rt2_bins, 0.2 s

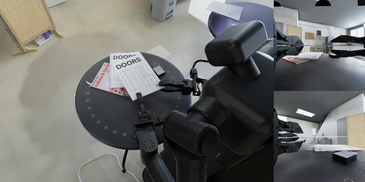R 343 -52 86, 71 70 1, 1 1 -100, 29. L 379 84 87, 87 -50 1, 1 0 -100, 2. Camera -59 484 981, 43 -38 -82, -66 -75 0

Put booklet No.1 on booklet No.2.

0 112 111 128 127 127 128 184 128 128 128 128 128 128 255
